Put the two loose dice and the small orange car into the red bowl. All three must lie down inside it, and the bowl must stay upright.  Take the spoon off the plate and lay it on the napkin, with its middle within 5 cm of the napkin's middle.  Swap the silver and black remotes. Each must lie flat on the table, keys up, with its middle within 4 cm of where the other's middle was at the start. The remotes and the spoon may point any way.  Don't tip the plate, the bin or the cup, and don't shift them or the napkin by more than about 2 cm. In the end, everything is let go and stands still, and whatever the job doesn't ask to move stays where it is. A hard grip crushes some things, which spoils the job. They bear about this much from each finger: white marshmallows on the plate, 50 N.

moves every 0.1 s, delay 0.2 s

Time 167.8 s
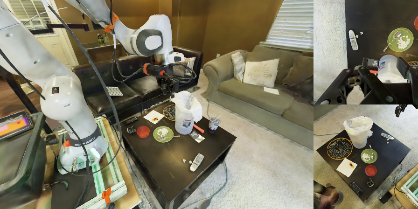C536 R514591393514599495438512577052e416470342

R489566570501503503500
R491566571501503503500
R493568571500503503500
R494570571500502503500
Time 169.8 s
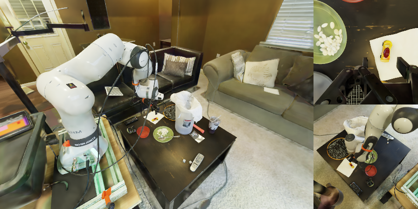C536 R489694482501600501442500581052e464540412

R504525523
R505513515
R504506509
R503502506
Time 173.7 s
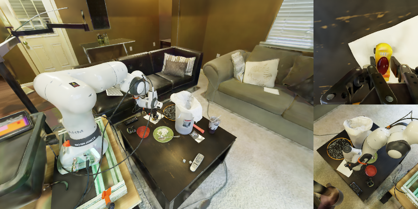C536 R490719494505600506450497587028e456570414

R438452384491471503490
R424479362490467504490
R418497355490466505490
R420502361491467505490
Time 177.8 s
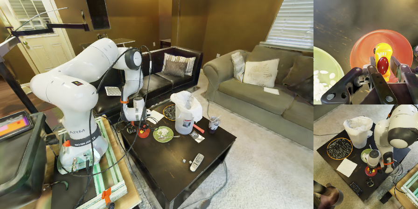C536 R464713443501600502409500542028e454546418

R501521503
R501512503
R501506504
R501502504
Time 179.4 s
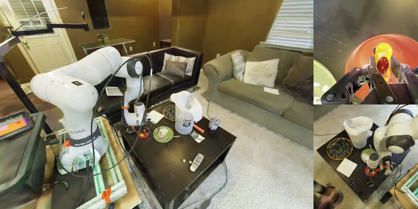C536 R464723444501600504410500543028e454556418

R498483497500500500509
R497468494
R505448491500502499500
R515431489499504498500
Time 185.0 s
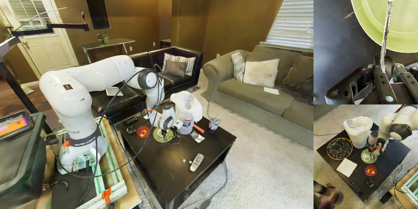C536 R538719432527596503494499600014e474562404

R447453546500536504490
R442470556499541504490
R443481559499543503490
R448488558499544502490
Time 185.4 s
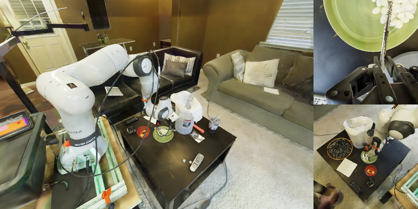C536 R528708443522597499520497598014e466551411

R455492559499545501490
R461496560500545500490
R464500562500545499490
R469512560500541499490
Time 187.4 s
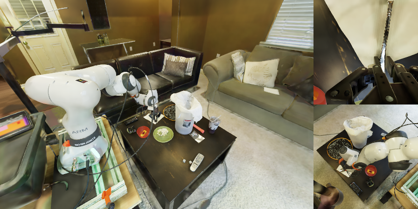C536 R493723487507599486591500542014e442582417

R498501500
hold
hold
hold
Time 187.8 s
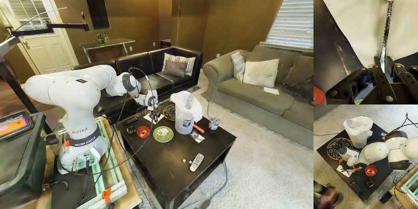C536 R493724486508599485591499542014e442583416

R499498501
R499498501
hold
hold
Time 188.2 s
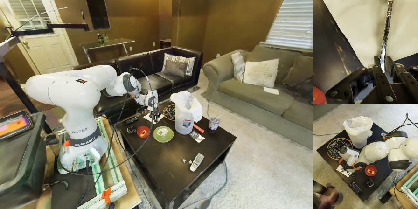C536 R493724486507599485591500541014e443583416

R500498500
R500498500500500500516
R500498500500500500516
R498483496500500500516
R497469492500500500507
R487449488499494501540
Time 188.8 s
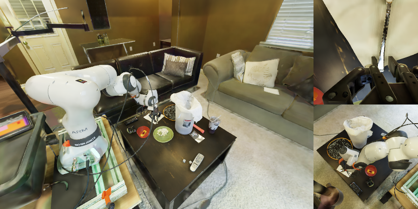C536 R493723487507599486591499541030e442580418

R477434485498488502540
R460441486498476503540e481408521
R449453486498467504538e481420515
R441471486498461504529
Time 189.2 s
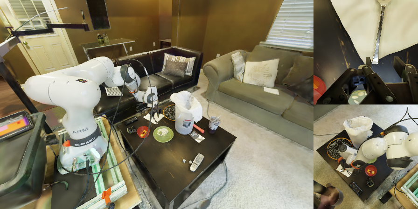C536 R492712489508599489587498548047e440569421

R441484485498458504520
R443493486498457503510
R446496487499457503500
R449497489499457503500
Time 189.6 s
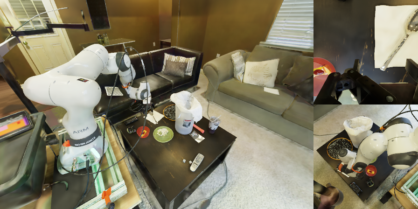C536 R474704490508599492562501578080e436552425

R451497491499457503500
R453499493500457503500
R453501495500457503500
R454505494500457502500
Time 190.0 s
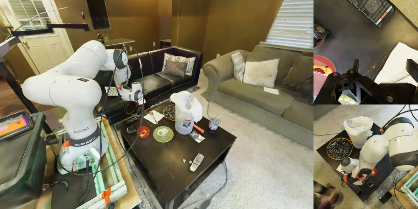C536 R455705490506600496521502598080e432548425

R454509493500457502500
R457516493500458502500
R460523493500458502500
R472528494500468501500
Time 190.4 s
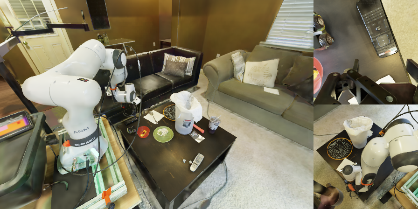C536 R438706490502600500476501597080e430547426

R483532494500478500500
R497527497500489499500
R505521500501495498500
R509516501501498498500
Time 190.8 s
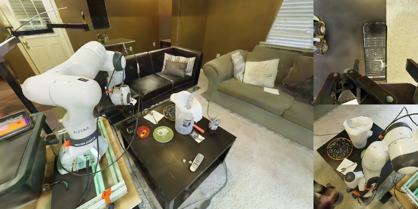C536 R425711488499600500445499584080e429550426

R510512501
R510511500
R510511499
R510511499
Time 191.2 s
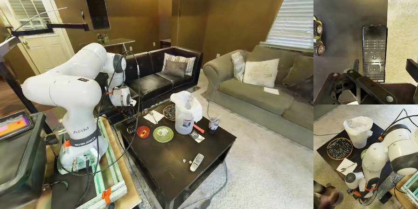C536 R424712488498600501444498583080e429552426

R509508499
R506505500
R502501501
hold
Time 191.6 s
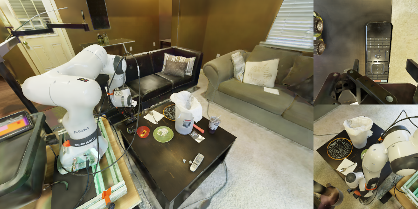C536 R427715488500600501444499583080e429554426

R498498500
R499498499
R500498499
R501498498
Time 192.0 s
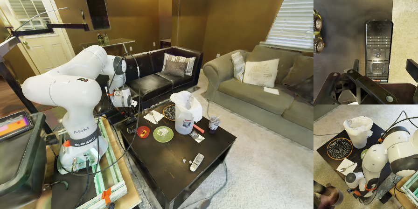C536 R427715488500600501443499582080e428555426

R501498498
R500498499
R499498499
R499498499
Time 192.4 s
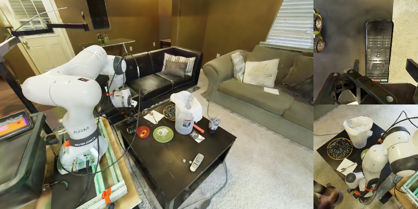C536 R427715488501600501443499582080e428556426

R500508498
R500518497499499500500
R500526498
R501532500
R501530501
R501526501
R501518502
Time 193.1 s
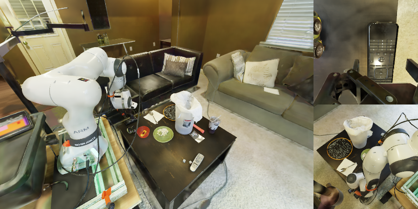C536 R427720487501600500443500582080e428559426

R501511503
R501507504
R501506504
R501506503
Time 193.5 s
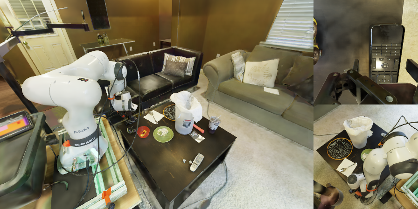C536 R427723486501600500443500582080e428563425

R501506502
R501506501500499500460
R501505500500499500460
R501502500500499500460
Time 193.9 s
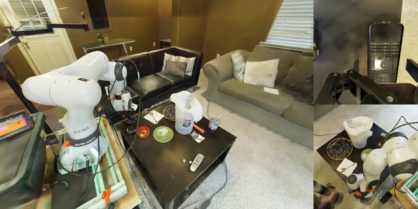C536 R427724487501600501443500582077e428564425

R501500500499500500460
R501499500499500500460
R500498500500500500460
R499483496500500500460
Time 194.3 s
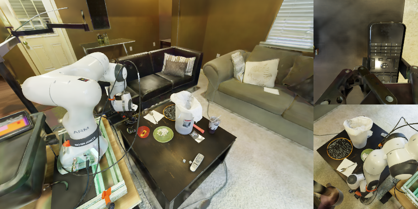C536 R427725487501600501442500582054e428565425

R499467492500500500460
R506440480
R514415469
R535419454499499500490
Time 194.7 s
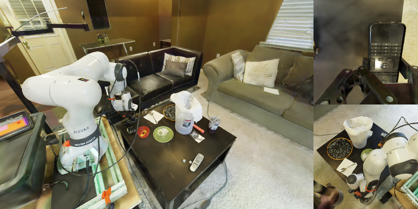C536 R428722487501600501442500582054e429560425

R552431441499498501490
R566456432499497502490
R572476429499497502490
R572488430500497502490
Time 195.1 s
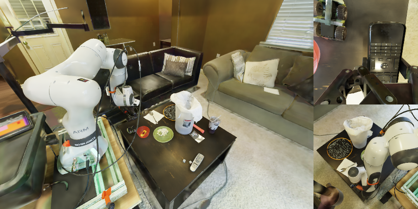C536 R439707480502600501442501581054e434545425

R569491434501497502490
R567491438501497502490
R566490440502497502490
R567489442502497502490
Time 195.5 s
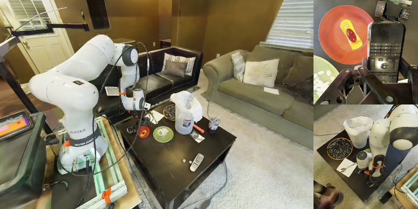C536 R467706458502600499440502580054e453540417

R568489443502497502490
R567488443502497502490
R567487443503497502490
R567486444503497502490
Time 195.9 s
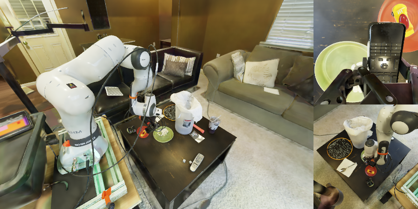C536 R488707443502600498438503579054e468540408

R567487446503497502490e545491443
R566489449503497502490e541494442
R564491452502497502490
R558501461502497502490
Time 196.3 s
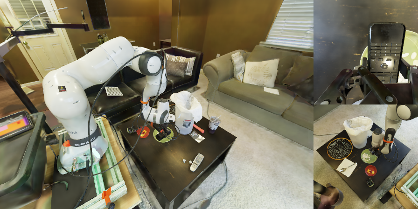C536 R515707421502600499436502577054e485541391

R554510469502498502490
R539526481503498501490
R527540491503499501490
R512545501503499501490
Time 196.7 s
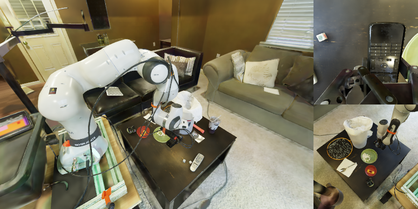C536 R534707406501600498434502575054e493544378

R504545507
R500535508
R499525506
R501513504
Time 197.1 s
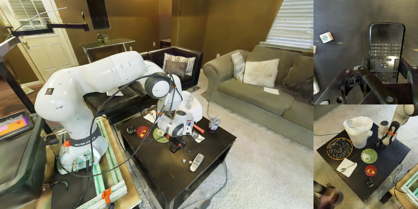C536 R536720404500600499434501575054e495555374

R502504505
R503499505
R502497505
R500497504
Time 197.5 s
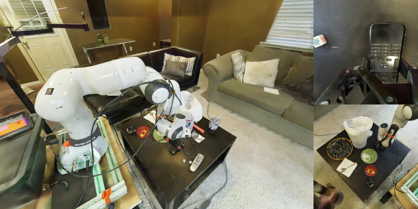C536 R536724404500600499434501575054e494560374

R499498504
R499498503
R499498502
R499498501
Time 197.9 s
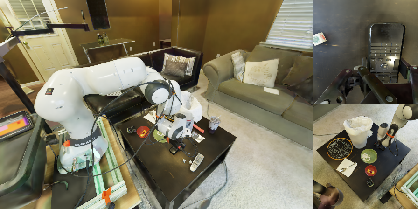C536 R536724405500600500434500575054e495560373

hold
hold
hold
hold
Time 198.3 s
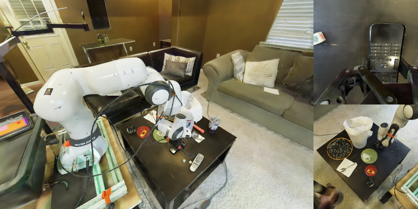C536 R536724405500600501434500575054e495560373

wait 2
R499499500500500500520
R499499500500500500520
R497486499500500500520
R495474498500500500512
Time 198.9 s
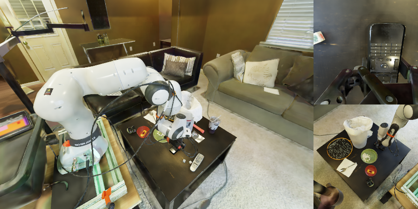C536 R536724405500600501433499575058e495560373

R507464489500500500506
R519458480499499500500
R538465461499497500500
R549475446499494501500
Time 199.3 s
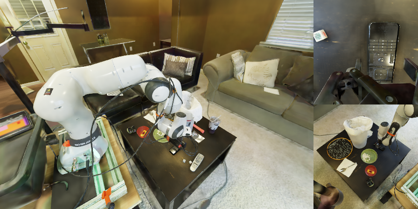C536 R537719405501600501433499574075e496556371

R555487438499492502500
R558496438500492502500
R554503448500492501500
R549509459500493501500
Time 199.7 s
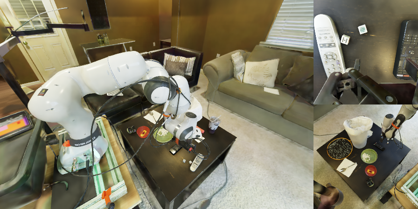C536 R552710390501600500429501570077e499551360

R537517475500495501500
R527522486500497501500
R517520496
R510517501
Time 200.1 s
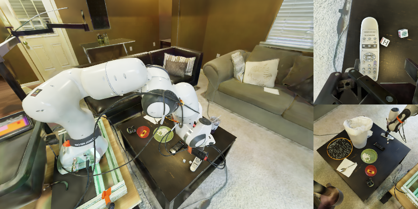C536 R565709375500600500425500566077e500554348

R506513503
R505509503
R504508502
R503506501
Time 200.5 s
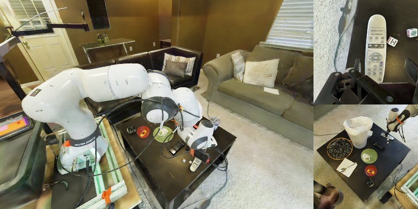C536 R568712375500600500424500565077e500559347

R502505501
R501503500
hold
hold
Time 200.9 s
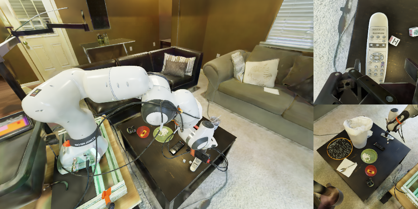C536 R569714375500600500424500565077e500561348

R499498501
R499498501
R499498501
R499498500
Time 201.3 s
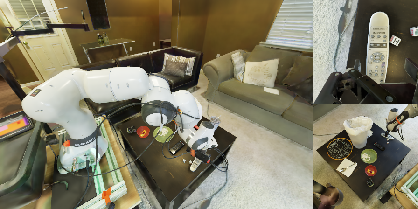C536 R569714375500600500424500565077e500562348

R499498500
R499498500
R499498499
R502508498
R505518497500501500500
R506525498
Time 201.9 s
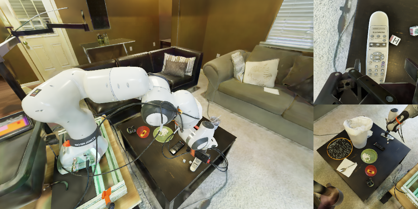C536 R569714375500600500424500565077e499563348

R507532499
R505530501
R503526501
R504518501
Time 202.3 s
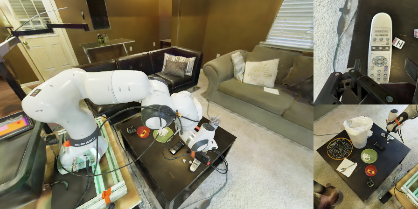C536 R569720374499600500425499566077e499567348

R505511502
R505506502
R505505502
R504504502
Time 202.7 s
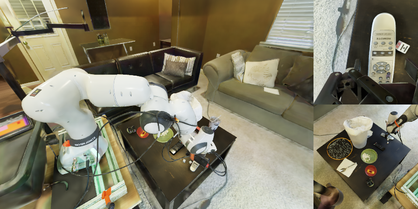C536 R569723374499600501425499566077e498572348

R503504502
R502504502500500499460
R501504501500500499460e499503508
R501503500500500499460e499501507
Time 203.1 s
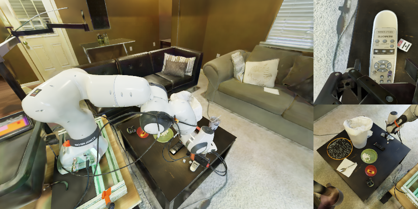C536 R570724374500600501425499566075e498572348

R501501499499500499460
R502499498499500499460
R502499497499500499460
R497484496500500499460
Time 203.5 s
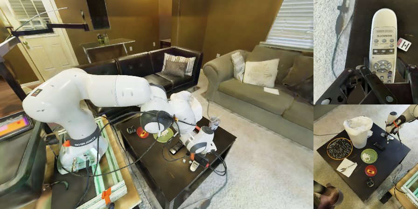C536 R569724375499600501425499566049e497573350

R493468496500500499460
R477442502
R461417507500502502490
R441420523499503503490
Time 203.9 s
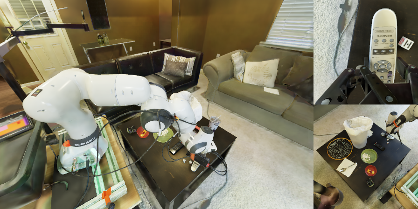C536 R571722375503600501424501565049e498567351

R424430536498504504490
R411454547497504504490
R406473553498504503490
R407484553498504502490
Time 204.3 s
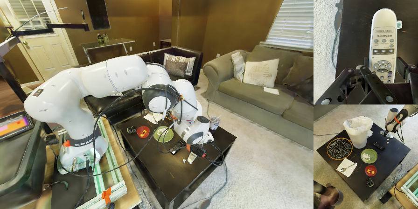C536 R559705386502600502426500567049e499550357

R410488552498504502490
R414488551498505502490
R418487551499505501490
R420487552499506501490
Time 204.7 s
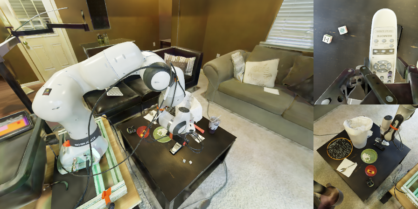C536 R534706405501600502428500569049e494542374

R420487552499506501490
R420488553498506501490
R421489553498505501490
R421489553498505501490
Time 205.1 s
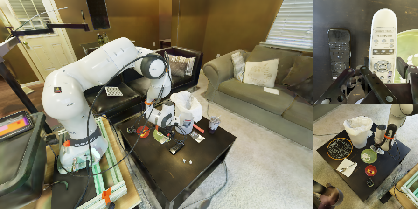C536 R514706421501600502430499571049e485540390

R421489552499506501490
R421489551499506500490
R421489549499506500490
R421490549499505500490
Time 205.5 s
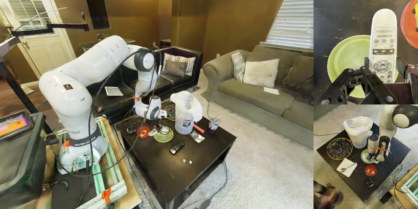C536 R488706443501600502433499574049e468540408

R422491549498505500490
R424491551498505501490
R425493552498506501490
R427496551497506501490e442502519
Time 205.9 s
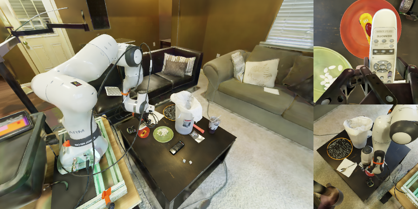C536 R467706458501600503435499576049e452539418

R427500551497506501490
R435511547497505501490
R444521544497505501490
R462535531497504501490
